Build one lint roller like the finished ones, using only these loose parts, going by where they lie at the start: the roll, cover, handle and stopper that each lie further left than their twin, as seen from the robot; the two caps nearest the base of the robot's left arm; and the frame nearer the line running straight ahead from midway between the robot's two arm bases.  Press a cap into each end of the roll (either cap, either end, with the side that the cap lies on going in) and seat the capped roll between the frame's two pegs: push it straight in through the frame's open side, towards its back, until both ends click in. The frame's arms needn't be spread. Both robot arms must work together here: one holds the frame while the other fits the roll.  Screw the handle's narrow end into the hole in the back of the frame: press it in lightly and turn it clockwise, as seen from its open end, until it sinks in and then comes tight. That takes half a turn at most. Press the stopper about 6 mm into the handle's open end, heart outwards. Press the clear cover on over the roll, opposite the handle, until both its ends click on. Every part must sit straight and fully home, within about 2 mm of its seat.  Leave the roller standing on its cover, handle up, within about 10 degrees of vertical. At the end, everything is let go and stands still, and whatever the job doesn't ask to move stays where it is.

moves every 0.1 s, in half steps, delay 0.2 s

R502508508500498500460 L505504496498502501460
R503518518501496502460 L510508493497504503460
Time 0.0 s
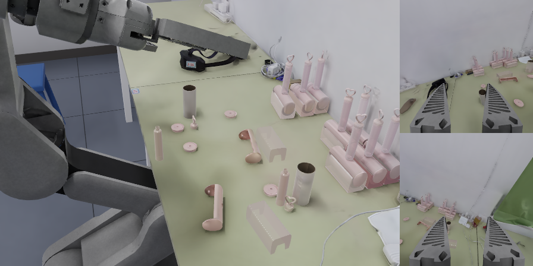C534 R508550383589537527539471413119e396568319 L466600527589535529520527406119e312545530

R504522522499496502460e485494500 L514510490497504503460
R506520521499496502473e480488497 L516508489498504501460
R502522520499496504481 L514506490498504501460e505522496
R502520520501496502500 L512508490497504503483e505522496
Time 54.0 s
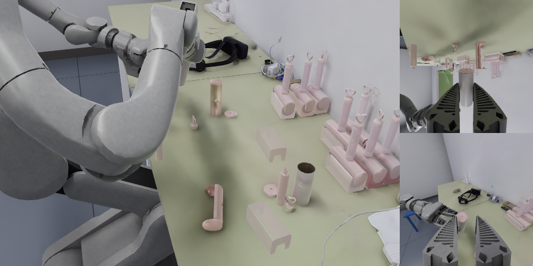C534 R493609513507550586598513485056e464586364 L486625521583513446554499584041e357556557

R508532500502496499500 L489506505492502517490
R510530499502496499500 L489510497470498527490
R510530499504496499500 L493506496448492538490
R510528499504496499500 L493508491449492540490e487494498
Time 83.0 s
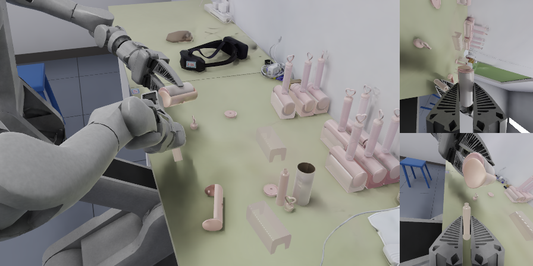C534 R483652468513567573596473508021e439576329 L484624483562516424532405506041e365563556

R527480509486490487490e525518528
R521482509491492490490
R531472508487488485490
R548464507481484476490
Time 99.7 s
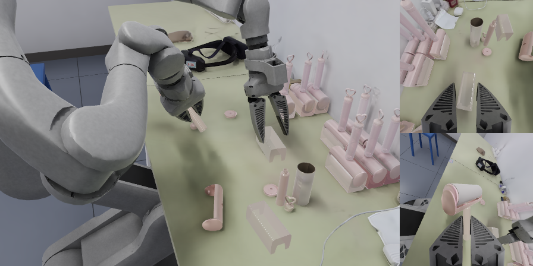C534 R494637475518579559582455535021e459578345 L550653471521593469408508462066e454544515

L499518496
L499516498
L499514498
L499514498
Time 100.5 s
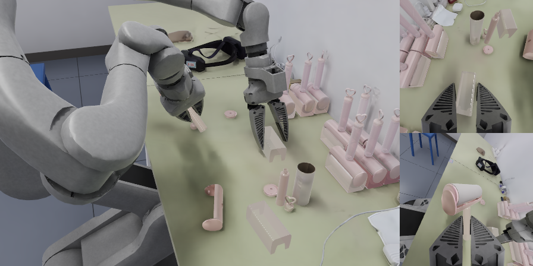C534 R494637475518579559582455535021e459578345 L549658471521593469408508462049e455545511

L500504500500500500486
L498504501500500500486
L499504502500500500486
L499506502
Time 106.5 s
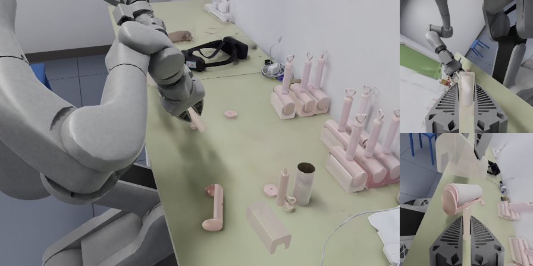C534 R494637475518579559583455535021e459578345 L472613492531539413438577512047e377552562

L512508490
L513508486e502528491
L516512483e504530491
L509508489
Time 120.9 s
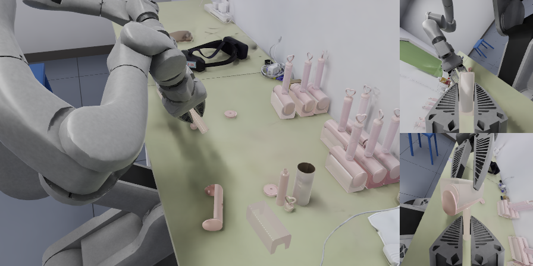C534 R496637474518579559583456534021e458578345 L481621484533536413436576507047e381566557

R495498504 L496498499
R496500501
hold
hold
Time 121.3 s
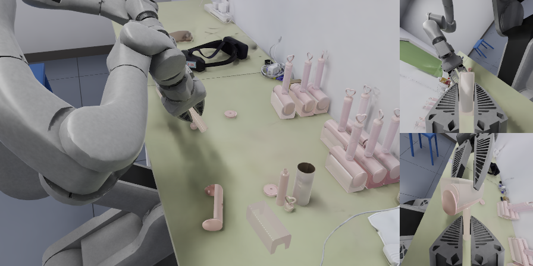C534 R495637475517578560583455535021e458578345 L480620484533536413436576507047e381565557

hold
L499500498498500501527
L499500498498500501527
L499500498500500500520
hold
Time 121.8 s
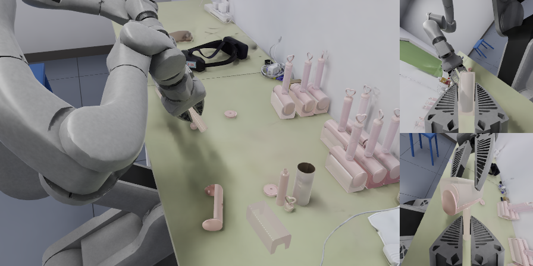C534 R495636475517578560582455535021e458578345 L480620484533535413436576507069e381565557

hold
hold
hold
R505502488504498499490 L496496509
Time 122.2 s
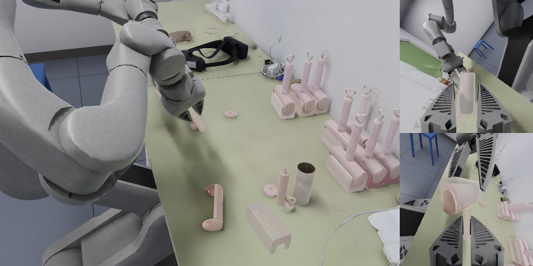C534 R494636475517578560582455535021e458577343 L480620484533535412436576507071e381565558

R510502478508492498490 L490490515
R511508472507492496490 L490488515
R506508469513488494490 L485488515
R498504471519484494490 L482486518
R498510471512488497490 L487492512
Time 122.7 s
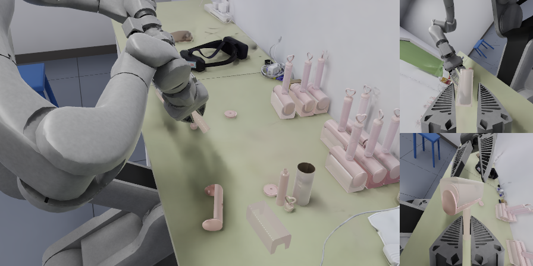C534 R496635473515572567578450536021e454573336 L478618487533535413436576506071e380563558

R496510472511488495490 L489496512
R499500473521482492490 L488494516499500502500
R498504465523480491490 L488500518497498505500
R500506463522480490490e470494482 L492506517496498507500
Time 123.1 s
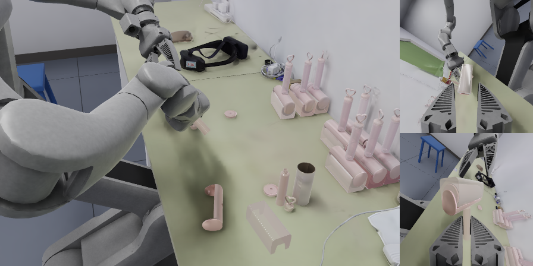C534 R495635469510562578572442538021e448567328 L477616490534535413435576506071e379561559

R496506466524480491490e473512493 L498514513495496510500
R486512466525480493490 L504516513495494510500
R489508470525482493490 L508520512493492510500
R492504471524482491490 L511524509493492512500
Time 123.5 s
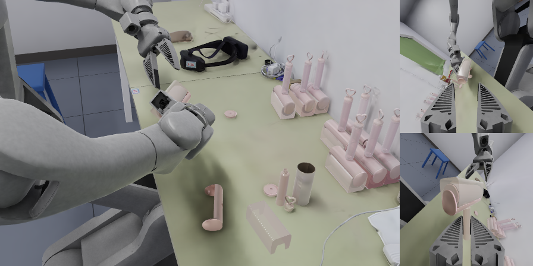C534 R495634462502547588562430536021e444566325 L476619493534534413431572501071e379561559

R495504483515488496490 L507516504496496507500
R496500485515488496490 L508514506496496507462
R497494482522484490490e503554541 L510518507493494510462
R498498486515490494490e500546535 L507514504494494508480
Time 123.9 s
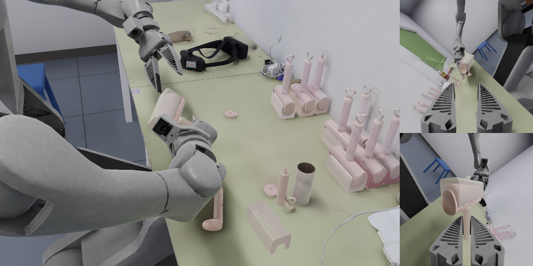C534 R494635457495535594555423532021e443572329 L477623495536533413426567496053e381562559

R497500497509486466490 L509512504496494507500e513498501
R494506500505478432490 L510518505495494512500e517498501
R494502502507484450490 L512510511496496507500
R490498503507482446490 L511512509496496507500
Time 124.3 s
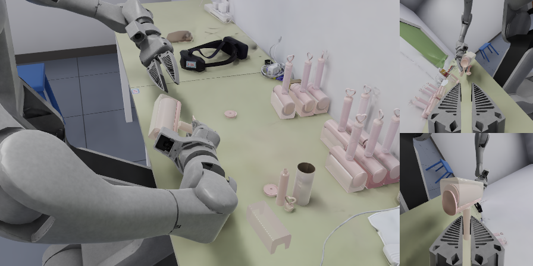C534 R495635455492530595530410531021e443578333 L479627496537533413421561489032e382563558

R494500502505478432490 L510518505495494510500
R495498504505484451490 L507512504496496507500
R495498504505484446490 L507512504496496509500
R500500500508478425490 L510518505495494512500e515496502
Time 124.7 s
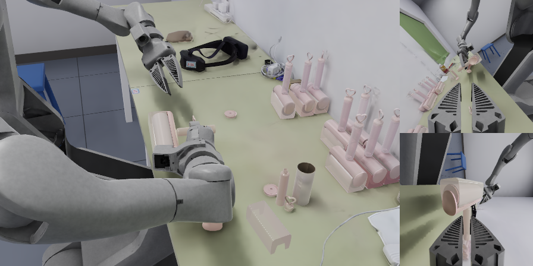C534 R493635456491529595491405528021e442579333 L480630498538533414419556485032e384564558

R498496501509474414490 L510524507496492514500e515494502
R498498501509474414490 L517518516498490513500
R500496500509476414490 L516516514498490513500
R498496501509476414490 L511520509496492514500
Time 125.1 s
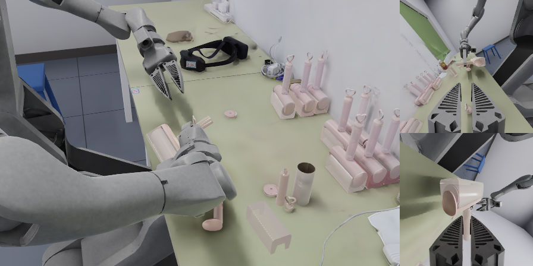C534 R494636455492530595436425518021e438578331 L482634499539534415415548480032e386564558

R493494491508496441490 L510518507496492514500
R493494483512516468490 L510520507498492515500
R486504473510524478490e422488468 L510518505500492515500
R484506471510524478490e419496478 L510518507500492515500
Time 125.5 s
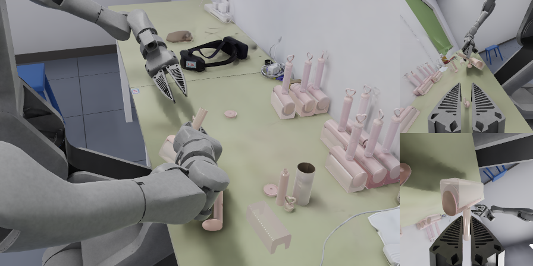C534 R495634454502526597409459512021e431577327 L484639501541536416412538473032e387564558

R480508473510526478490 L509518508500492515500e508484506
R482506474510526478490 L509518508501492516500e509482508
R487500475510526478490 L514512513502492514500
R492498473510528478490 L513512509500492515500
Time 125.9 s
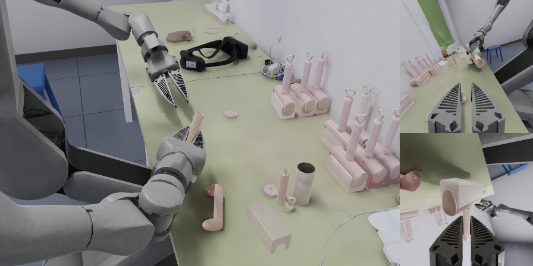C534 R494634449523517596407474526021e417576324 L485643502541541419409528469032e387562559

R494496473510528478490 L510516505500492515500
R495498474510528478490 L510516507500490515500
R493500475509528479490 L509516508500490515500
R495498476509526481490 L508516506502492514500
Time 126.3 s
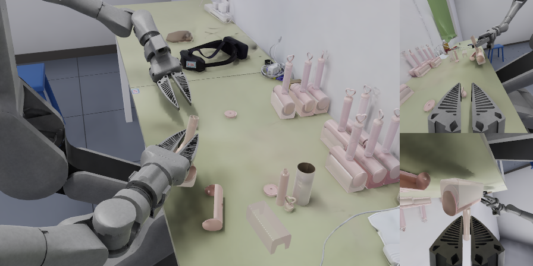C534 R494633444542505591410487542021e404580327 L487647504542546422409519463032e387560559

R496498485507518488490 L507510504500494508500
R496500487505516490490 L507506502500496508500
R496498485504518486490 L505510503500494508500
R495500483506520486490 L505508505500494508500
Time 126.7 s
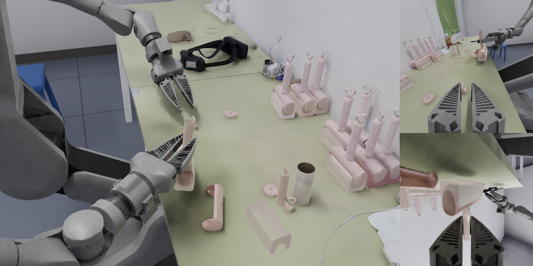C534 R493632440555496584416495554021e394585334 L488650505542550424410512459032e387559560

R496504487505516490490 L505510505500494508500
R497506490504512493490 L505510503500494508500
R500506494504510493490 L506506500500494508500
R501504496502508493490 L504506501500496506500
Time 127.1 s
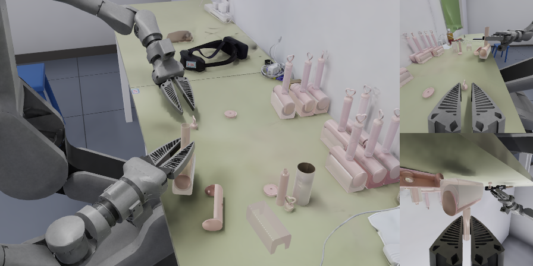C534 R492633437563489577422499563021e388590341 L489652506542553426411507455032e387559560

R500504500501504496490 L504504501499498504500
R501504502 L504502501
R502506501 L501500498499498502500
R499506504 L501500498499498504500
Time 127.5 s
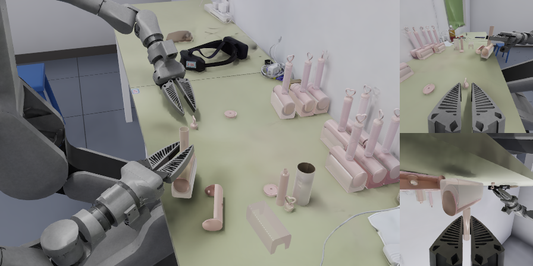C534 R493635436566487574425501566021e386592345 L490654507542555427412505453032e387558560

R499506504 L501502498
R499504504e497510518 L502502499499498502500
R499506502e495510520
R502508499 L501502498499498502500
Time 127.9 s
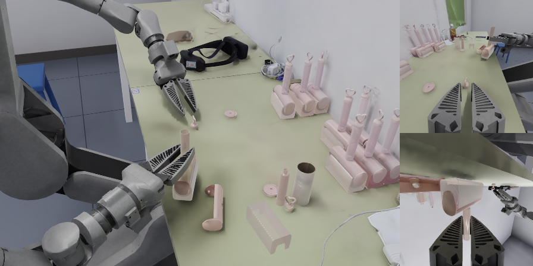C534 R492636437565487575424501565021e387593347 L490654507542555428412503452032e387558560

R500508500 L502504499
R504504499 L503502497499498504500
R502504499 L503500497
L503498497
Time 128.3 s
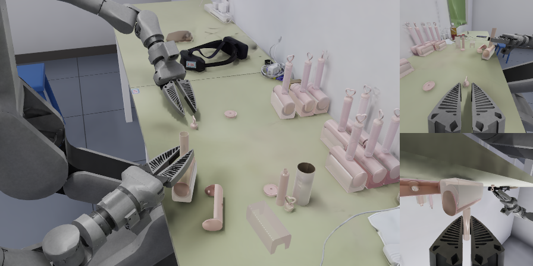C534 R492638436565487575425501566021e386594349 L490656508541556429413501450032e387558560

hold
R501498504 L501498496
R501498504 L501496496
L501496496
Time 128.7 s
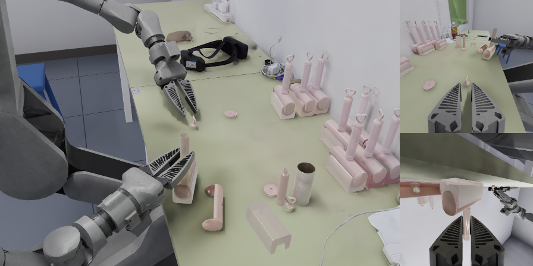C534 R493639436565487575425501566021e387594349 L491656508541557429413500450032e388558560

hold
hold
hold
hold
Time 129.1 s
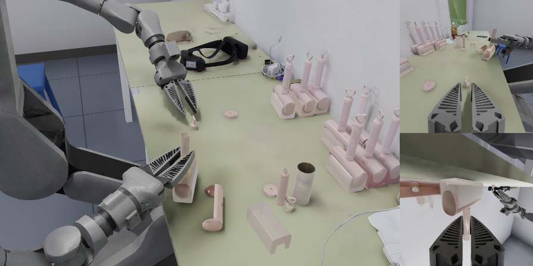C534 R493639437565486575425501566021e387595349 L491655507541556428413500450032e388558560

R500502500 L501502496
L502504493
R500502500 L504506493
R500502500 L505506495
R500504500 L505506496
Re498506513 L506508498
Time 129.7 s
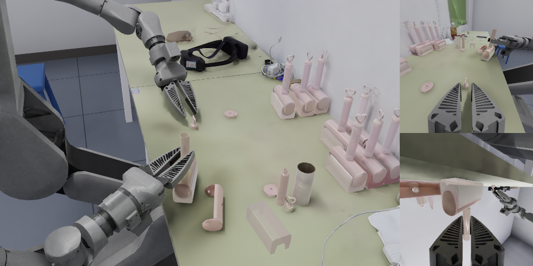C534 R493639437565486575425501566021e387595350 L491656505541556428413500451032e388559560

R499502498e498506513 L505508496
R503506495 L505506496
R501510496 L505506496
R501508496500502500490 L505506496
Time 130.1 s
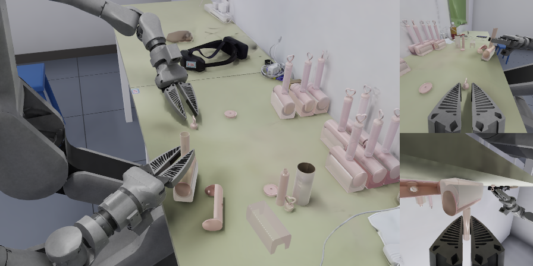C534 R493639437565486575424501566021e386595351 L492657505541556428413500450032e389560560

R501506498 L505506496
R501506498 L505508496
R499506498 L506506498
R500506500 L504504501
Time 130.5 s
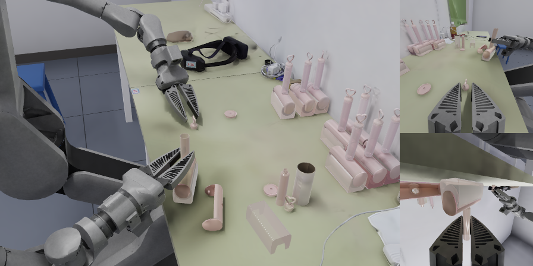C534 R493639437565485574425501566021e386596352 L492657503541556428413500451032e389560559

R500506500 L503504503
R499506498 L501504504
R499506498 L501504504
R500506500
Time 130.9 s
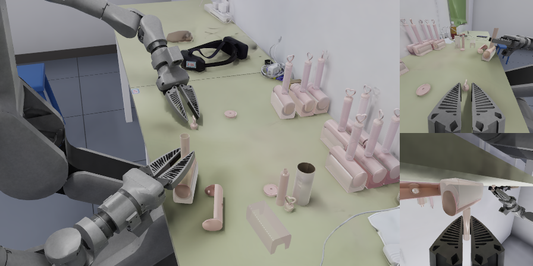C534 R493639437565485574425501566021e386596352 L493658503541556428413500450032e390561559

R500506500
R500506500
R500506500
R500506500 L502504493
R500506500 L505506490
R500506500 L505508488
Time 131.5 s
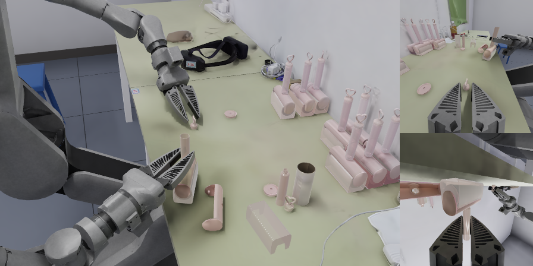C534 R493639437565485574425501566021e386596352 L493658503541556428413500450032e390561559

R499506498 L506506492
R499506498 L506506492
R500506500 L507506494
R500506500 L506506492
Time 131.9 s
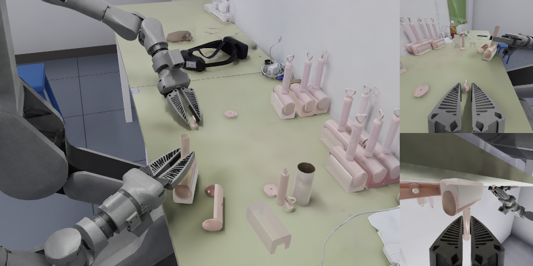C534 R493639437565485574425501566021e387596352 L494660501541556428413500450032e391562558

R500506500 L505504495
R500506500 L503502497
R500506500
R500506500 L501500502500498500475
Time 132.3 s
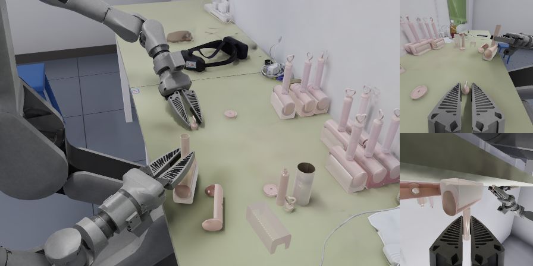C534 R493639437565485574425501566021e387596352 L495660500541556428413500450032e391563558

R499506498 L501500502500498500475
R499506498 L498502501501500502490
R500506500 L497504503501500502493
R500506500 L497504503501500502493
